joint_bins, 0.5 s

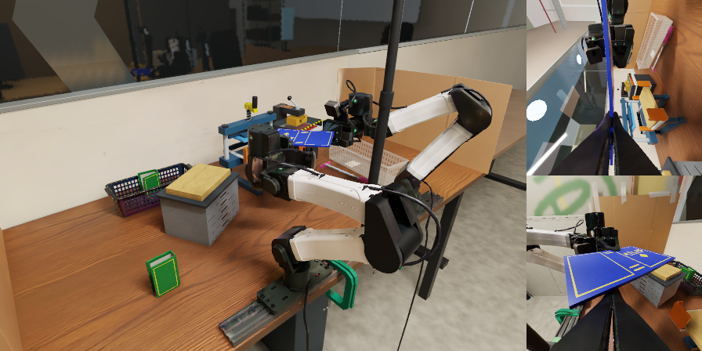R joints 22 59 29 28 -70 0, 187 -9 285, -1 100 -3, 100 1 -5, 0. L joints 5 29 25 8 72 89, 191 110 302, 42 -91 0, -1 0 -100, 3. Camera -414 679 646, 69 -55 -47, -62 -78 -1

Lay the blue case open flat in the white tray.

128 129 126 133 129 131 0 128 128 128 128 128 128 0
